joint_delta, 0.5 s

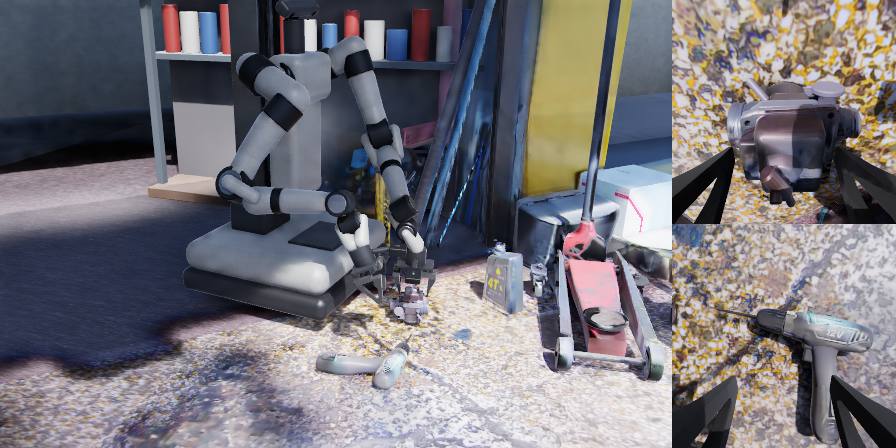R joints 24 37 4 -129 12 67 -16, 414 -259 195, 41 12 -91, 29 -96 0, 66. L joints -21 -6 -61 -53 -19 58 -36, 422 -27 98, -2 1 -100, -96 -28 2, 74. Torso joints 103. Base. Camera 959 -1590 901, -42 84 -34, 89 45 0

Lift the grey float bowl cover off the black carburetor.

R500500500500500500500499 L501497504503497496506494 B500500500
